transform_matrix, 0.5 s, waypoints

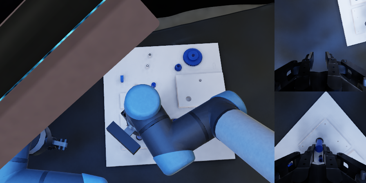R 394 -12 75, 0 0 -100, 86 51 0, 15. L 407 226 198, 9 -4 -100, -46 -89 0, 27. Camera 186 61 1058, 31 -9 -94, -29 -96 0
right matrix: -0.511 0.859 -0.002 0.394 0.859 0.511 -0.002 -0.012 -0.001 -0.002 -1.000 0.075; gripper: 0.015
left matrix: 0.884 -0.459 0.090 0.407 -0.457 -0.888 -0.043 0.226 0.100 -0.003 -0.995 0.198; gripper: 0.027

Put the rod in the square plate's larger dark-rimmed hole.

right matrix: -0.402 0.916 -0.002 0.394 0.916 0.402 -0.001 -0.012 0.000 -0.003 -1.000 0.073; gripper: 0.000
left matrix: 0.885 -0.456 0.096 0.407 -0.454 -0.890 -0.046 0.226 0.106 -0.003 -0.994 0.198
